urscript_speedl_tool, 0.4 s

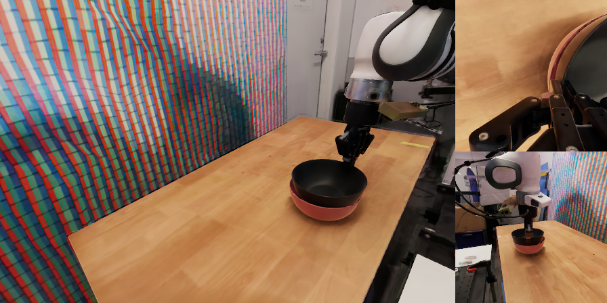R 293 315 520, -14 98 -10, -85 -18 -50, 3. Camera 416, -4 43 90, 100 8 0

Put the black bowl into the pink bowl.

speedl(in_tool([0.000, -0.004, 0.026, 0.00, 0.00, 0.00]), a=5)
rq_move(255)
